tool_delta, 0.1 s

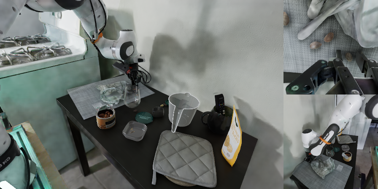R -27 487 881, 13 99 10, -64 1 77, 32. Camera 502, 2 54 84, 100 -4 0

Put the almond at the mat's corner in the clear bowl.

R499501501499499500468
